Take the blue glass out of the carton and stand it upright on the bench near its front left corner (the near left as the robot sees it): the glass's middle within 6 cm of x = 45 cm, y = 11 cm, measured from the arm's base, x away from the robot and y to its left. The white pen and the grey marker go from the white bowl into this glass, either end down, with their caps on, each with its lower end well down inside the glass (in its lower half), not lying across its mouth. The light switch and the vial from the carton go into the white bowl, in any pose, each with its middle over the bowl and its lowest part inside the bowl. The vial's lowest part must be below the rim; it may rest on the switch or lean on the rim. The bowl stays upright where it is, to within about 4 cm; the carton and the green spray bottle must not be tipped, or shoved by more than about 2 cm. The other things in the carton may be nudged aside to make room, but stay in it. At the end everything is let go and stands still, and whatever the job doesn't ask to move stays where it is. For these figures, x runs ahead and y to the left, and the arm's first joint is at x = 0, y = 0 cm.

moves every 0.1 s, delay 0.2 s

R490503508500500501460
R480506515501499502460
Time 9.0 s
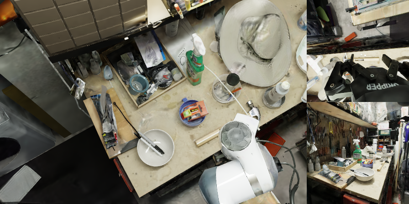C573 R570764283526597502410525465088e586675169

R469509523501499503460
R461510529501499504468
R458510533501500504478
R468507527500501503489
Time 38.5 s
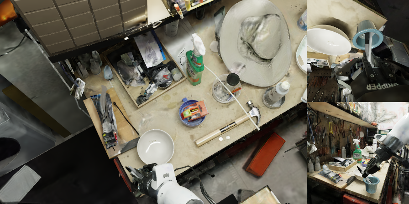C573 R484799270448578536441498419019e574673210

R502498505503501501490
R502498505503501501490
R502499504
R501499502
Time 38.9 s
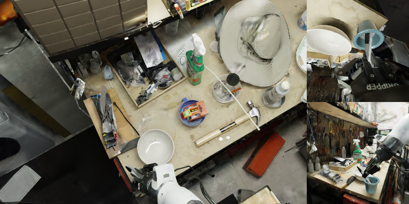C573 R484799271448577537441499420019e573673210

hold
hold
hold
hold
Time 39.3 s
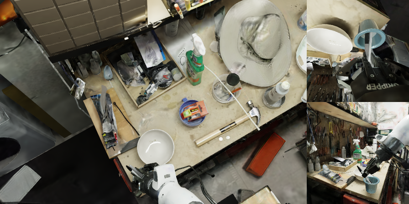C573 R484799271448576538440500420019e572673210

hold
R500500500500500500515
R500500500500500500515
R500500500500500500515
R500500500500500500506
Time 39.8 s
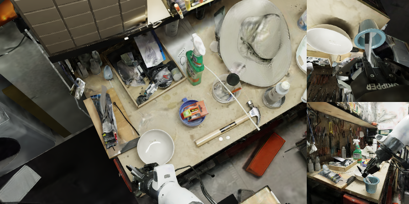C573 R484799271448576539440500420023e572673210

hold
hold
hold
hold
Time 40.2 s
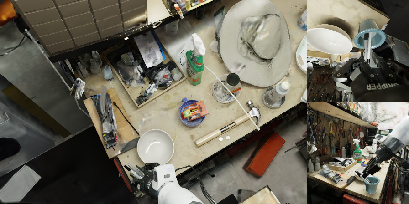C573 R484799271448576539440500420034e572673210

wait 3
R508489495
R514479490
R519471493498503499520
R523467498495505499520
R519473516492511499517
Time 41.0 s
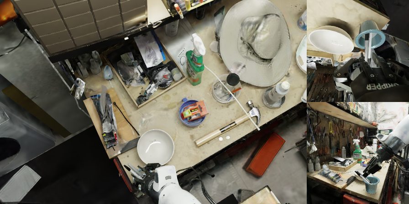C573 R486798271450576541438501421034e573672209

R514481532491515499507
R508490544490518497500
R505500551488520496500e445502469
R504507554486523495500e439504483
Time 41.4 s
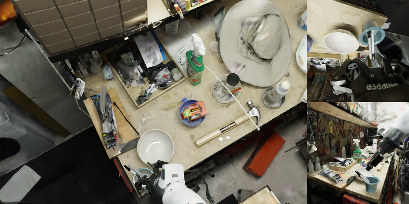C573 R492791274456579542428497430054e580671196

R503512557484527494500e438506498
R504515561482530494500e441507513
R506517565481532493500e447507528
R508517567481533493500e457507542
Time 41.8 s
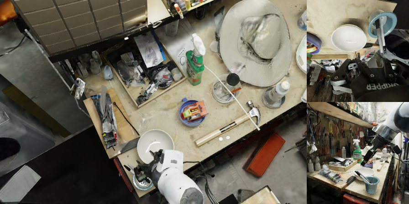C573 R493789284464583543419494442054e570671188

R509516568481534493500e471507557
R508515566481533494500e490506571
R507509555485528496500e503505566
R505503547488523497500e506504555
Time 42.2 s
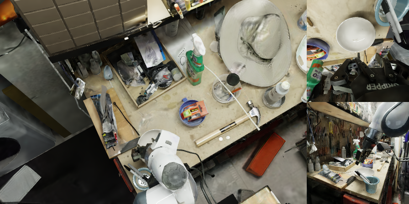C573 R494792298478590539407494463054e559673193

R503498539491519499500
R501497529492514500500
R502498532491517498500
R505500539490520495500
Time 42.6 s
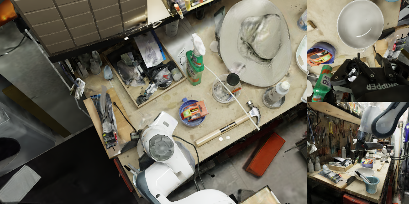C573 R495795310488594532402493483054e557674206

R507504546489522492500
R508509550489523489500
R507514553489523488500
R507515555488523488500
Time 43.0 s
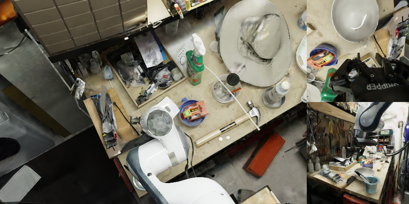C573 R496793319491597524401490503054e550678210

R506515557488524489500
R505515558488525490500
R504514557488525490500
R503513553488523491500
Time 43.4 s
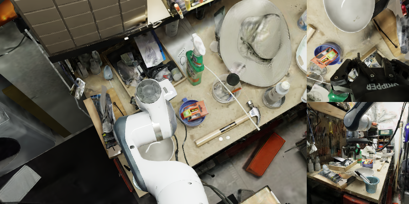C573 R498795332502599513403498525054e534688217

R502512544490519492500
R502511539492516494500
R502509533493514495500
R502506529493513495500e495546541
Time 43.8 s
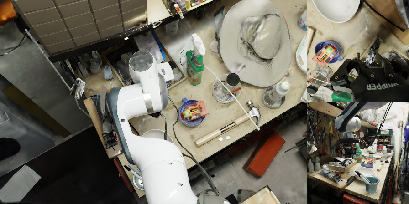C573 R499797344509600502411507544054e525701230

R502504526494511496500e498543537
R502503523495510496500
R504503519497507496500
R505502517497507496500
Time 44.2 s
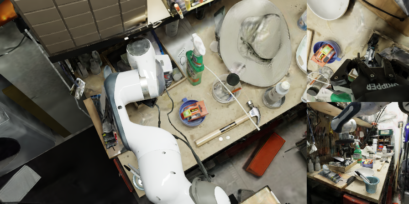C573 R499799350511599495416512552054e523710238

R506501516497507497500
R506500517496508497500
R507500517496508497500e508532527
R506500515497507498500e506528523
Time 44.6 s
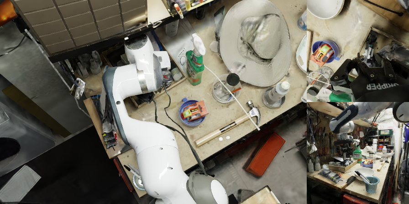C573 R498800353513599493418514556054e523716243

R507501512498505498500
R506502509499503497500
R506501507499503497500
R507499506499503497500
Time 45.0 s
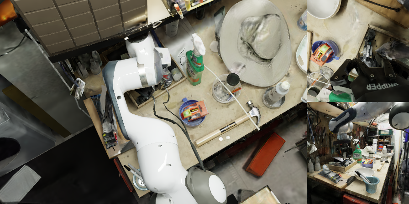C573 R498800355512599490420515558054e524721247

R508498506499504498500
R506497506499503499500
R503497506
R499497504
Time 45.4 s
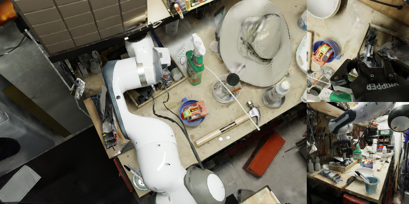C573 R499801355514598489422518560054e524723248

R497498502
R496499500
R497499499
hold
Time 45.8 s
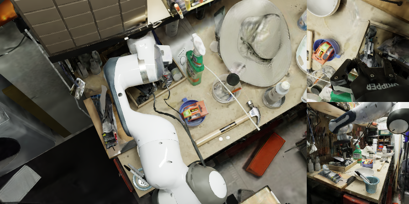C573 R500800357514598489422518560054e525724250

hold
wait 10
R499508501500501500500
R497516502500502500500
R497516503
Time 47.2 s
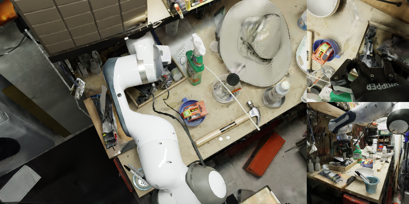C573 R500800357514598489422518560054e525724250

R498519505
R500520506
R500520507e491516499
R500517507e491515498
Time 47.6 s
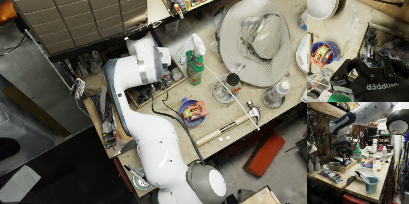C573 R499803356513598487423519561054e525725250

R501515507503500499500
R502514505503498498500
R501513504503498498500
R502512504503498498500
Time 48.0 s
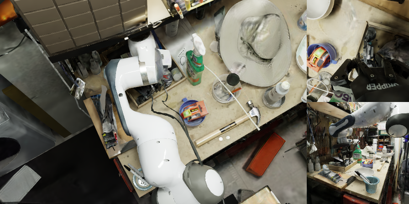C573 R499808356512598486425518563054e524728251

R502512505503497498500
R503509505503497498500e490511495
R502507506503497498500e491511496
R502505506503497498500
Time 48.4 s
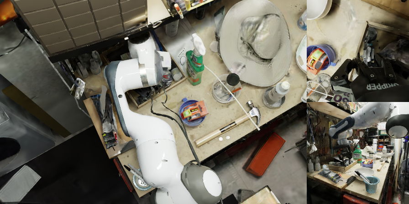C573 R499810355512598486425518564054e523729250

R502504505503497497500
R502503504502497498500
R502502504502497498500
R502503504502497498460
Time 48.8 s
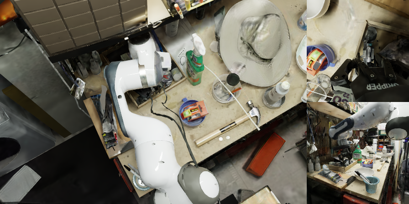C573 R499811356511598486425518564054e522730250

R502502503501498498460
R501502502501499499460
R500501502501500500460
R500501502501500500460
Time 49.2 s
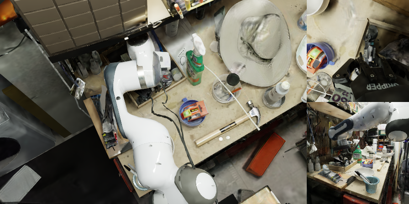C573 R500811356514598488424518562041e521731249

R500501502500500500460
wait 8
R500494501
R500487501
R500480500
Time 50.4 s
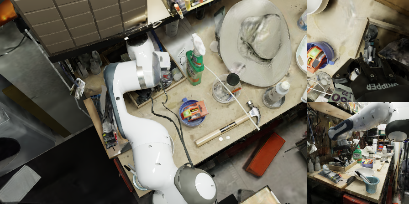C573 R500812357514598489424518562041e521731249

R500473499
R501468498
R502465496
R502463493e501488496
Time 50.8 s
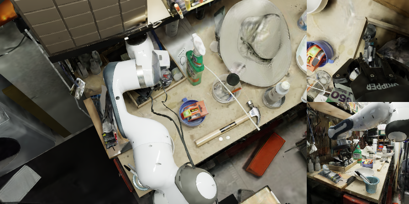C573 R499810358514598490423517562041e522731250

R501462490e500487494
R501468478498505501490
R500474466498508501490
R501481451498512501490
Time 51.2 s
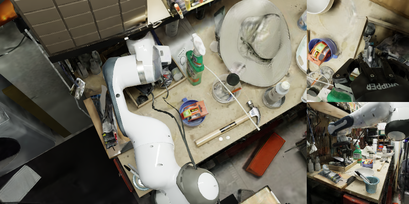C573 R500802359515598490424518562041e522730249

R501486439498516502490
R502489433498518503490
R503492444498515504490
R505494443498516504490
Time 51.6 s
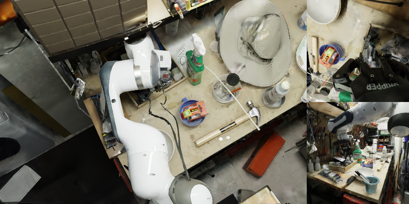C573 R501799353516598490428519567041e518726243

R507496442498517504490
R508497438499519504490
R506497444499516505490
R505498441498516505490
